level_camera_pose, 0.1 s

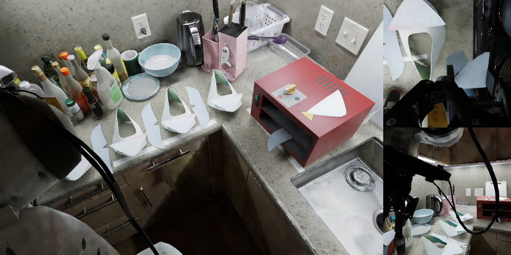R -615 572 482, -18 98 5, -93 -15 -33, 43. Camera 862, -8 79 61, 99 10 0
R346643370482598505407485467043

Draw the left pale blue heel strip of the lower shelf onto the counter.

R338648379482598501408483466004
